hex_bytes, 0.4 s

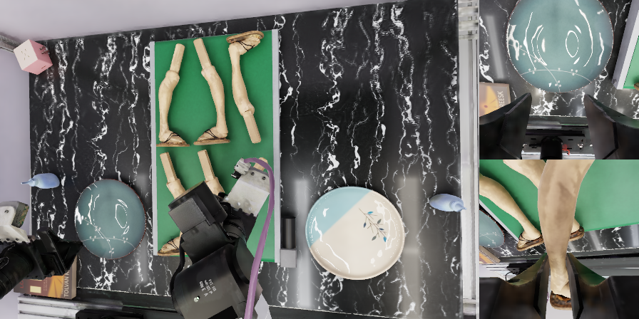R -149 537 -147, -23 97 6, 89 23 -40, 20. L -492 526 -188, -2 93 38, 100 -1 6, 62. Camera 705, -20 98 -1, 98 20 0

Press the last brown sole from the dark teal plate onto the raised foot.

7369228E368D9CB5B1FFF8038067FF8097FA7FF4A1
